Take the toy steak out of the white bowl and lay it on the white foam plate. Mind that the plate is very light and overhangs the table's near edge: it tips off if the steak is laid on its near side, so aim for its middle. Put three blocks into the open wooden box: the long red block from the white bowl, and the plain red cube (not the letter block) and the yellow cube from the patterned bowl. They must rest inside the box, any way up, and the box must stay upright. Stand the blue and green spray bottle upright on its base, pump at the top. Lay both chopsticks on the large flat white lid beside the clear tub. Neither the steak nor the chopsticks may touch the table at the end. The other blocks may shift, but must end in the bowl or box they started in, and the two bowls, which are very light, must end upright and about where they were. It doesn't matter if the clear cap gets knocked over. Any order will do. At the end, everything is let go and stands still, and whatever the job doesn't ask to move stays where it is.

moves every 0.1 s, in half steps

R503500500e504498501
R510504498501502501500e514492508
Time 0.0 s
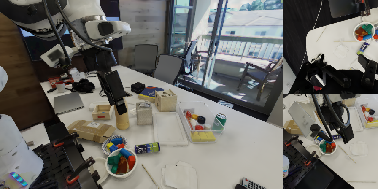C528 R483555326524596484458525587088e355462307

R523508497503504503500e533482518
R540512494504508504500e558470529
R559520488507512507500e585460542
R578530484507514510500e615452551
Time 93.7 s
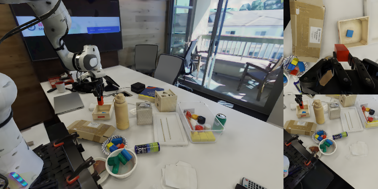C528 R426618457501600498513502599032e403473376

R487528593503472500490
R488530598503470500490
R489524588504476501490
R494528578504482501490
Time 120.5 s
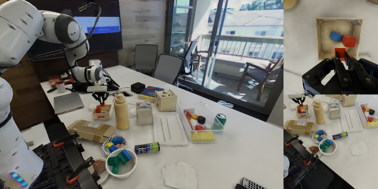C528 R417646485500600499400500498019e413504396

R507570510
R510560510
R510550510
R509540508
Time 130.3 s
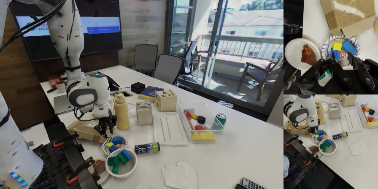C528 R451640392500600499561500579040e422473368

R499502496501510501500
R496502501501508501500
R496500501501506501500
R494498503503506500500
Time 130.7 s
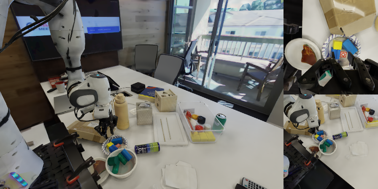C528 R451640392500600499563500578040e422474368

R492498503
R492498503
R492498500
R494498497
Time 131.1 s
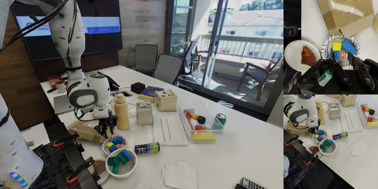C528 R451640393500600500564500577040e423474368

R496498496
R497498494
R497498497
hold
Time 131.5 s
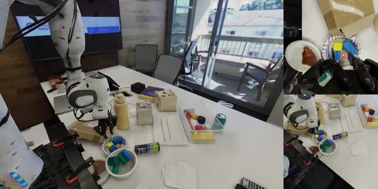C528 R450640392500600500565500576040e423474368

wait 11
R504526499500502500500
R507550496
R507554496
R507568496
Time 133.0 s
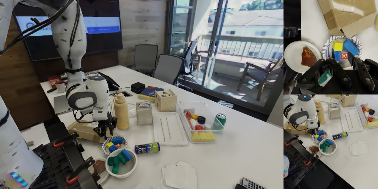C528 R450643392501600501565499576040e426476369

R508574500
R507568504
R507566504
R506560506
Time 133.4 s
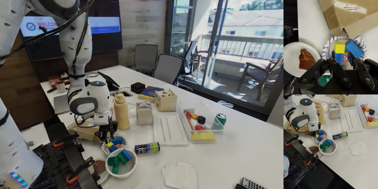C528 R451649391501600500566499576040e431482372

R504554504
R504548504
R506544503
R504542501
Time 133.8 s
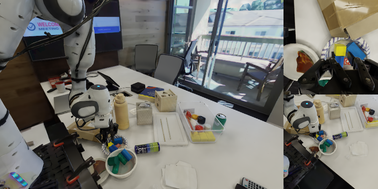C528 R451653391501600500566499576040e433486374

R504542501
R504536501
R504534501
R503532503
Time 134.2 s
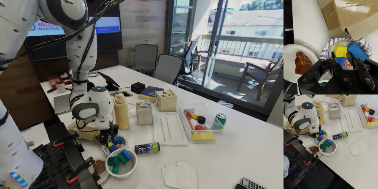C528 R451655391501600500566499575040e435488374

R501528501
R501526501
R503524500499500501461
R503522500499500501461
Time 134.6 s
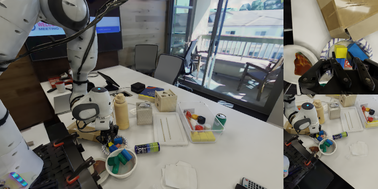C528 R451656392501600500566499576036e435489375

R503522500499500501464
R501522499499500501473
R501520499499500501482
R501518499499500501489
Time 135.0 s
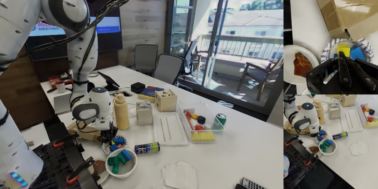C528 R451657392501600500566499576000e435489375

R501516499
R501514499
R501514499
R501514499
R501514499
R501514499
R501514499
R501514499
R501514499
R501514499
R501514499
R501514499
R501514499
R501514499
R501514499
R499502496
R497490494
R497472494
R496454493
R497434494499500501540
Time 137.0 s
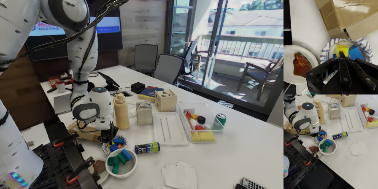C528 R451656392501600501566499575002e435488374

R499418496499500501540
R496428493499500501537
R493444490499500501528
R490462487496502501520
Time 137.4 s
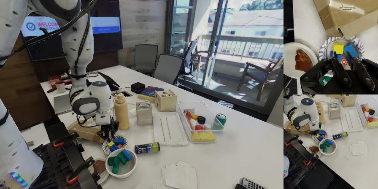C528 R452649393501600502565498576033e431482372

R490476485496502501511
R491482486
R491482489
R493482490
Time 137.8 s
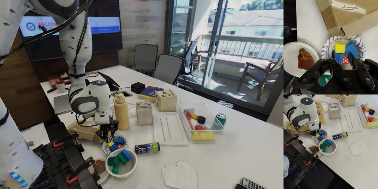C528 R451648392501600500565499576040e430481371

R496484496
R499490499
R501496499
hold
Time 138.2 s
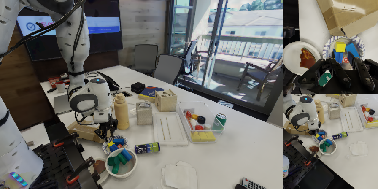C528 R451645392500600500566500575040e427478370

R501504499
R500506500
R500506500
R501506501
R501504501
R501504501
R501504501
R501504501
R501504501
R501504501
R501504501
R501504501
R503504503
R503502503
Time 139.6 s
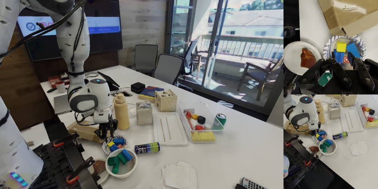C528 R451646391500600500566500575040e428479371

R503502503
hold
hold
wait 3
R499502504506490508505
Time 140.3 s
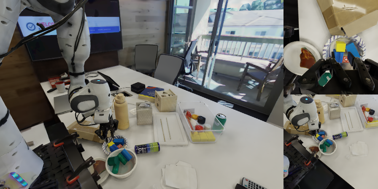C528 R451646392500600500566500575040e429479370

R496504507511480520505
R499506507516474527500
R504506501516472532500
R504506501517470534500
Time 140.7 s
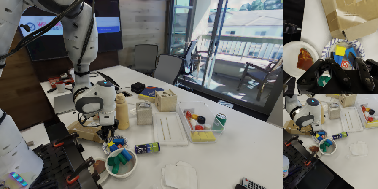C528 R450647393490599506558501581045e437479362

R499508507519468535500
R493508513519468535500
R490510513519468535500
R489512514519468535500
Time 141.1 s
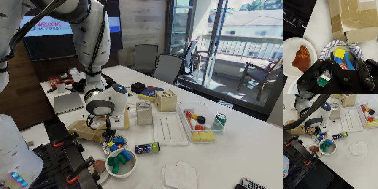C528 R451647393470594513543502590045e449483347

R489512511520468534500
R490518510513476524500
R492522509507484515500
R489524509503490508500
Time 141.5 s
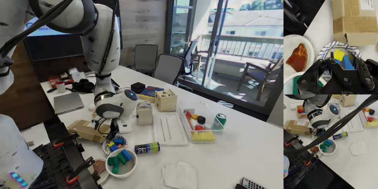C528 R451649394458589516534499594045e455487340

R483522509500492506500
R486516506499494504500
R490510502499494504500
R493506499
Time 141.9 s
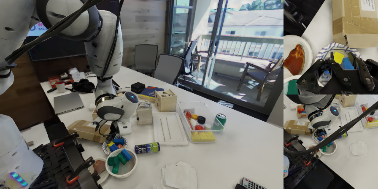C528 R450652395457589516533499594045e457490341

R494504497
R493502496
R493502496
R493502496
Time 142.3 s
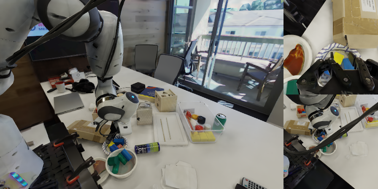C528 R449652395456588516531499595045e457491341

R496502496
R499502496
hold
R501502496
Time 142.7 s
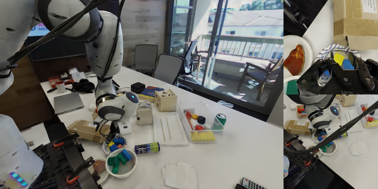C528 R449652395455588515530499595045e457491341

hold
hold
hold
hold
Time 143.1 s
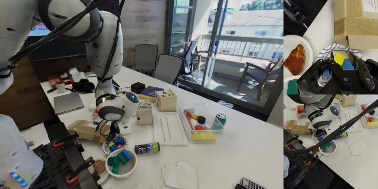C528 R449652395455588515531500595045e457491341

hold
R500506503
R499514504
R499520504
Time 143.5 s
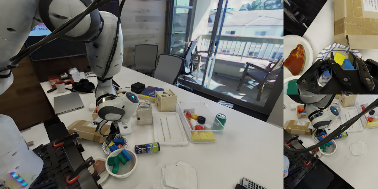C528 R449652395455588514531500595045e457491342

R499524504
R499524504
R499524504
R499524504
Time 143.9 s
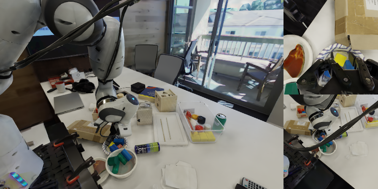C528 R448655395454588513530501595045e458493343

R499522504
R501520504
R501516504
R504512504
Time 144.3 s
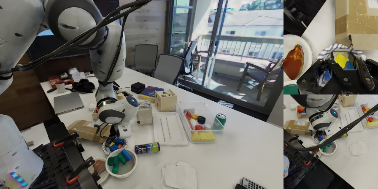C528 R448657395454588513531502595045e459495343

R504508504
R504506504
R503506503
R503506503
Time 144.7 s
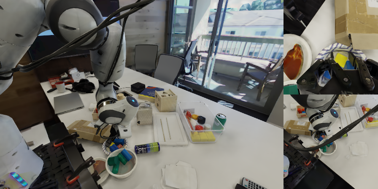C528 R448657395454588514531501595045e459495343

R500506503
hold
hold
hold
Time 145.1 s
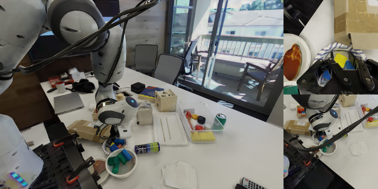C528 R448658395455588514531500595045e460496343

hold
hold
hold
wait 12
R501496499500500500460
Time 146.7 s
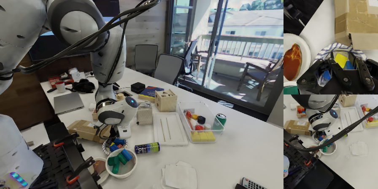C528 R448658395455588514531500595045e460496343

R501496499500500500460
R501496499500500500460
R501496499500500500466
R501498499500500500466
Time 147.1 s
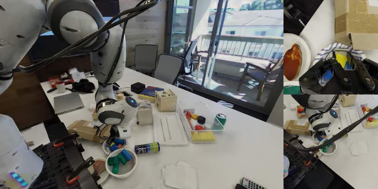C528 R448658395455588514531500595035e460496343

R500498500500500500466
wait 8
R499492499
R496484496
R494472494
R494460494
R494444497
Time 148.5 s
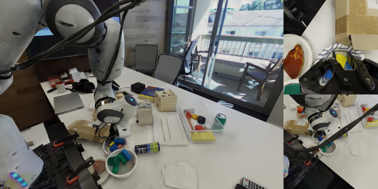C528 R448655395456589514530500595034e458493342

R494432497
R493412496
R491394494
R493416493
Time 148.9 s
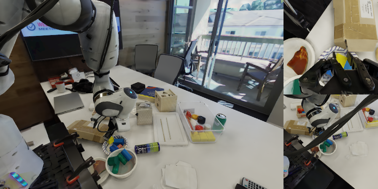C528 R448644395456588515530499595034e453485339

R493442493
R494470494
R492488500
R493494504
